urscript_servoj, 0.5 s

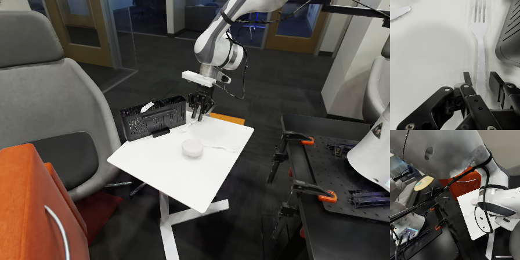R joints -51 52 17 -105 19 149 61, 532 -276 26, 18 38 -91, 89 -46 -2, 30. Camera 409 478 536, 13 -79 -60, -98 -19 3
servoj([-0.8913, 0.9126, 0.3038, -1.8357, 0.3237, 2.6036, 1.0582])
rq_move(168)

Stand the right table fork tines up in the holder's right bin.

servoj([-0.8801, 0.9431, 0.2990, -1.8198, 0.3191, 2.6435, 1.0556])
